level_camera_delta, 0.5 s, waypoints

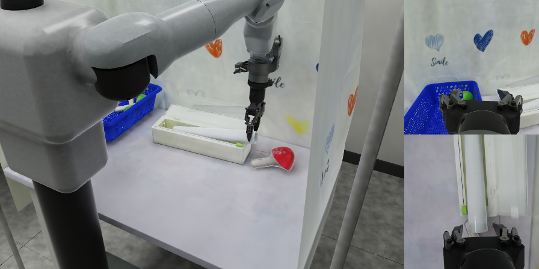R 168 740 1104, -5 99 -15, 40 16 90, 71. L -320 619 1218, 59 25 77, 79 0 -61, 89. Camera 840, 0 56 83, 100 0 0

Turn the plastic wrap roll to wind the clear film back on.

R495499489509498497502
